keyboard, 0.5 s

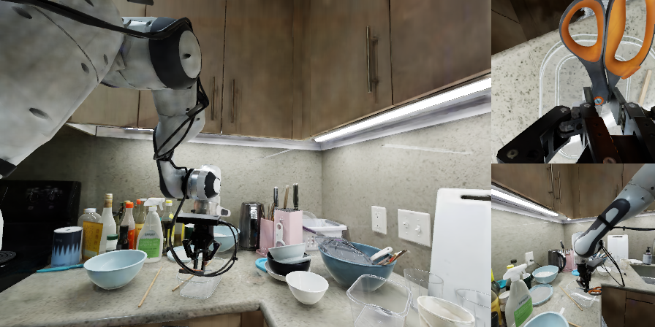R -145 302 687, -4 98 -18, -99 -1 15, 23. Camera 374, 0 -8 100, 100 -3 0

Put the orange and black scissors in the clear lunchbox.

> f2 x23
